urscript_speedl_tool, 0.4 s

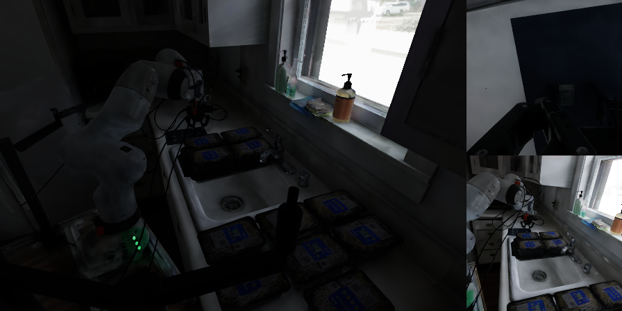R -200 653 1308, -1 100 -2, -98 -1 -19, 37. Camera 673, 0 53 85, 100 0 0

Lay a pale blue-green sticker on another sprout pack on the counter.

speedl(in_tool([0.004, 0.002, 0.015, -0.01, 0.02, -0.01]), a=5)
rq_move(146)
